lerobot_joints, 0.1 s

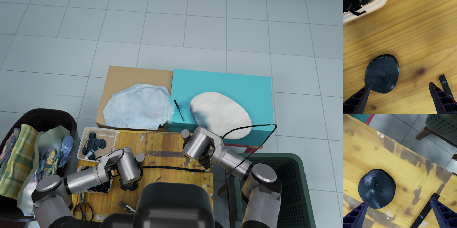R joints -59 -33 62 -81 -49 84 27, 398 -142 52, 14 -19 -97, -84 -54 -1, 79. L joints -38 45 -53 -112 44 92 -44, 286 171 52, 6 11 -99, 93 -36 1, 77. Camera 45 -21 1286, 42 2 -91, 6 -100 0
{"right_j1.pos": -59.4, "right_j2.pos": -32.8, "right_j3.pos": 62.0, "right_j4.pos": -81.4, "right_j5.pos": -48.8, "right_j6.pos": 84.3, "right_j7.pos": 27.3, "right_grip.pos": 76, "left_j1.pos": -37.7, "left_j2.pos": 45.2, "left_j3.pos": -53.3, "left_j4.pos": -111.8, "left_j5.pos": 44.4, "left_j6.pos": 91.8, "left_j7.pos": -43.6, "left_grip.pos": 75}

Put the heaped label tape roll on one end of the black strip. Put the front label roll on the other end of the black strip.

{"right_j1.pos": -59.9, "right_j2.pos": -30.8, "right_j3.pos": 61.3, "right_j4.pos": -79.7, "right_j5.pos": -46.2, "right_j6.pos": 85.0, "right_j7.pos": 24.7, "right_grip.pos": 77, "left_j1.pos": -37.3, "left_j2.pos": 45.9, "left_j3.pos": -54.5, "left_j4.pos": -114.3, "left_j5.pos": 43.5, "left_j6.pos": 92.5, "left_j7.pos": -43.1, "left_grip.pos": 78}
